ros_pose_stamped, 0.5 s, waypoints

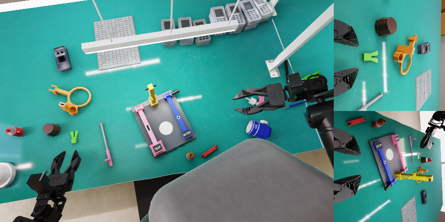R 335 -265 150, 14 84 -53, 99 -16 0, 40. L 300 444 40, 84 -8 -54, -9 -100 1, 43. Camera 168 51 861, 27 -6 -96, -21 -98 0
right_pose: {position: {x: 0.3348, y: -0.2648, z: 0.1498}, orientation: {x: -0.667, y: -0.565, z: -0.369, w: 0.316}}
right_gripper: {position: 0.0400}
left_pose: {position: {x: 0.2998, y: 0.4438, z: 0.0397}, orientation: {x: 0.877, y: -0.037, z: 0.478, w: 0.028}}
left_gripper: {position: 0.0431}

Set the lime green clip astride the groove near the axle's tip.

right_pose: {position: {x: 0.3346, y: -0.2647, z: 0.1500}, orientation: {x: -0.667, y: -0.565, z: -0.369, w: 0.317}}
right_gripper: {position: 0.0399}
left_pose: {position: {x: 0.3418, y: 0.4404, z: 0.0135}, orientation: {x: 0.877, y: -0.035, z: 0.479, w: 0.027}}
left_gripper: {position: 0.0443}
